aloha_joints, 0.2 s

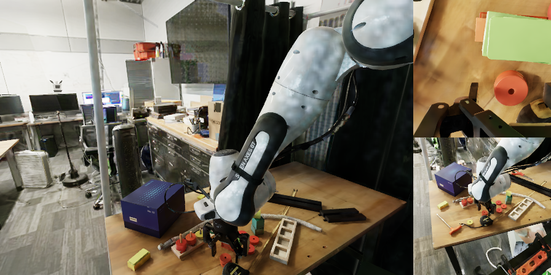R joints 3 23 3 -135 -2 158 -103, 501 58 21, 0 0 -100, -94 -35 0, 69. Camera 136 456 551, 71 -65 -26, -68 -73 -3
[0.054, 0.405, 0.052, -2.360, -0.030, 2.754, -1.803, 0.84]

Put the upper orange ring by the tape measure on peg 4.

[0.056, 0.392, 0.050, -2.366, -0.031, 2.749, -1.798, 0.83]
